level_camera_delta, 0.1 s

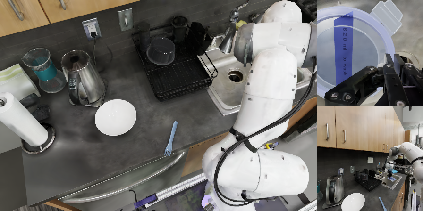R 511 953 764, -5 100 1, -98 -4 -17, 10. Camera 1070, -1 86 51, 100 1 0

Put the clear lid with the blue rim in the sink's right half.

R500541499500500500490
